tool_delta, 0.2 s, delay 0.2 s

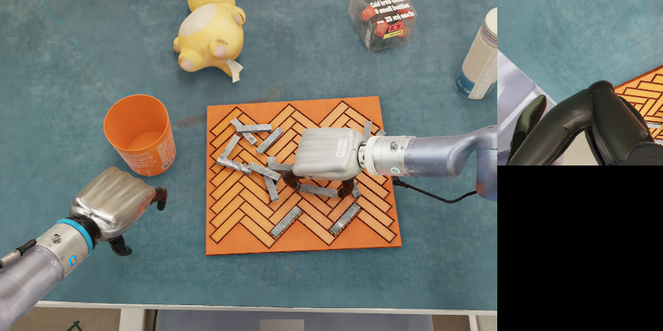R 62 842 365, -8 91 -40, -98 1 21, 67, tips -38 87 121, -51 141 131, -52 80 88, -62 79 67, -76 79 55. L -208 773 278, 28 94 -18, 55 0 84, 71, tips 23 83 127, 39 142 134, 41 76 89, 54 80 72, 68 78 57. Camera 862, -6 90 44, 100 6 0

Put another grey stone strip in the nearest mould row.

R500500500500500500476t501502498i500498500 L500500500500500500505t500501499i500499500
